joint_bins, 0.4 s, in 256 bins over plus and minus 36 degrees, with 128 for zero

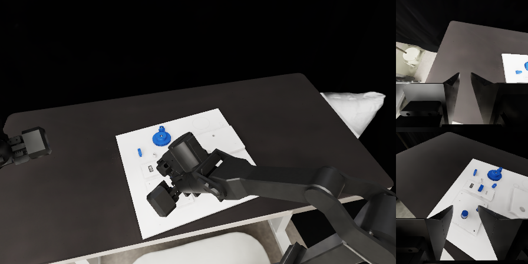R joints 38 79 41 -8 1 0, 292 -27 98, 56 42 -71, 60 -80 0, 48. L joints 10 82 74 -45 -1 -2, 370 318 201, 58 12 -81, 21 -98 1, 22. Camera -122 -4 708, 67 -16 -72, -23 -97 0

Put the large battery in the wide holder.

109 144 150 95 127 126 143 128 128 128 128 128 128 65
